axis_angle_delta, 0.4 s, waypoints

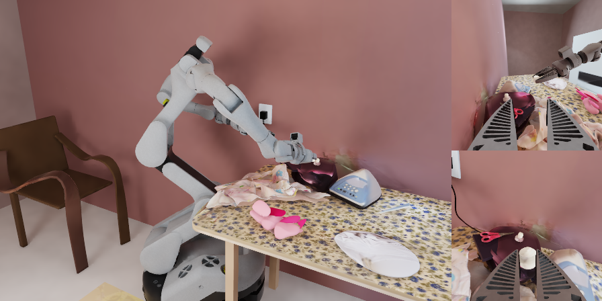R 535 -109 195, 46 80 -39, 88 -37 29, 31. L 338 102 229, 77 -61 -17, -62 -78 0, 66. Base. Camera 252 -1925 887, -6 94 -34, 100 7 0

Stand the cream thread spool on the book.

right position: 0.1 10.5 -0.9; rotation: 0.85 0.49 -0.17 17.2; gripper: 2.6
left position: 0.0 0.0 0.0; gripper: 6.7
base: 0.0 0.0 0.0
